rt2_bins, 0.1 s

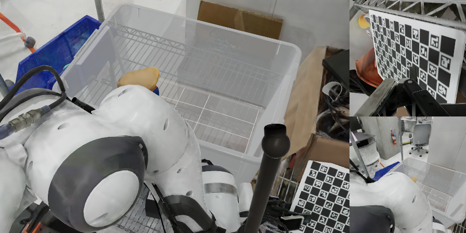R 600 -422 53, 48 -83 -29, 57 54 -62, 52. Camera 158 -296 907, 53 27 -80, 45 -89 0

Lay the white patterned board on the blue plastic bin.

0 128 128 128 128 128 128 105
